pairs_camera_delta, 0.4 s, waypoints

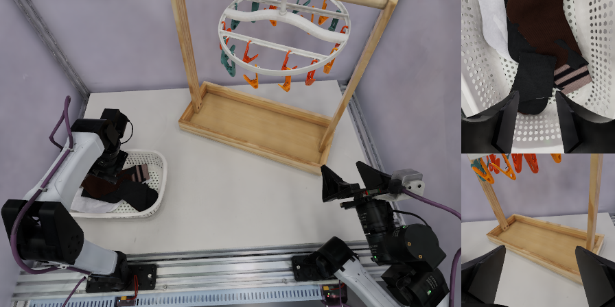R 252 31 606, -18 -92 36, 97 -10 24, 86. L -358 62 847, -45 39 80, 20 -84 51, 44. Camera 888, -2 -52 -85

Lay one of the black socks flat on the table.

R: position x=+0 y=+0 z=+0 | L: position x=+8 y=+21 z=-6 rotation rx=-1.1 ry=+5.5 rz=+0.3 grip=+1
